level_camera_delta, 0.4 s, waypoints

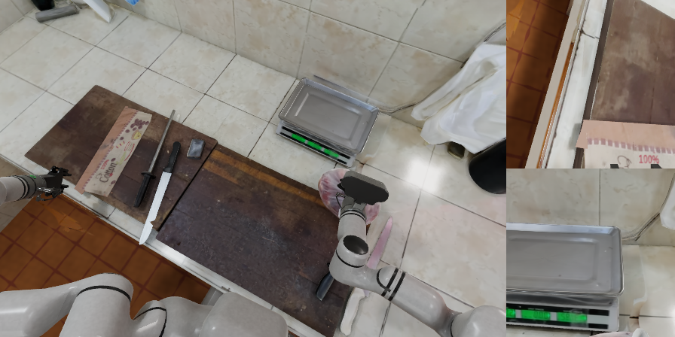R 300 724 310, 34 57 74, 91 -1 -41, 18. L -578 759 321, -15 88 46, 24 -42 88, 32. Camera 927, 0 90 43, 100 0 0

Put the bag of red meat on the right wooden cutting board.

R412515472496485503482 L500500500500500500499
